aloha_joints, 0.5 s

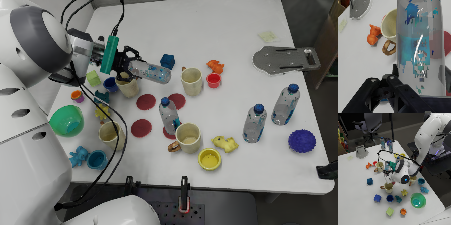R joints 29 48 -9 -91 -48 117 0, 655 81 187, 16 -74 -65, -77 33 -55, 62. Camera 16 -196 856, 53 18 -83, 8 -98 -17
[0.512, 0.835, -0.157, -1.596, -0.843, 2.046, 0.003, 0.71]

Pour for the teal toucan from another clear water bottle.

[0.514, 0.945, -0.116, -1.415, -0.801, 1.916, -0.189, 0.25]
